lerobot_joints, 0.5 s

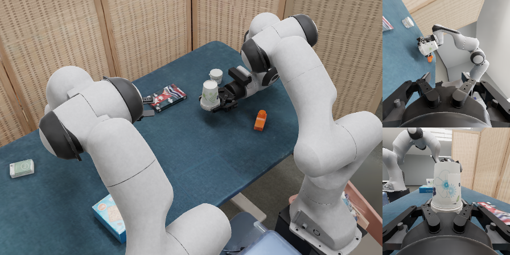R joints -6 57 -26 -99 82 63 156, 536 -253 80, 3 100 0, 100 -3 1, 71. L joints 6 42 -10 -97 -65 80 26, 529 -17 201, -44 -90 -5, -34 11 93, 85. Camera -332 454 1088, 57 -41 -71, -59 -80 -1
{"right_j1.pos": -5.7, "right_j2.pos": 57.0, "right_j3.pos": -25.6, "right_j4.pos": -98.6, "right_j5.pos": 82.0, "right_j6.pos": 63.2, "right_j7.pos": 156.5, "right_grip.pos": 83, "left_j1.pos": 6.0, "left_j2.pos": 42.5, "left_j3.pos": -9.6, "left_j4.pos": -96.5, "left_j5.pos": -64.8, "left_j6.pos": 80.3, "left_j7.pos": 25.6, "left_grip.pos": 100}

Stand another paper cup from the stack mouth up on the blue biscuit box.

{"right_j1.pos": -5.7, "right_j2.pos": 57.0, "right_j3.pos": -25.6, "right_j4.pos": -98.6, "right_j5.pos": 82.0, "right_j6.pos": 63.2, "right_j7.pos": 156.5, "right_grip.pos": 83, "left_j1.pos": 3.0, "left_j2.pos": 46.8, "left_j3.pos": -13.7, "left_j4.pos": -91.6, "left_j5.pos": -68.5, "left_j6.pos": 88.0, "left_j7.pos": 44.4, "left_grip.pos": 99}
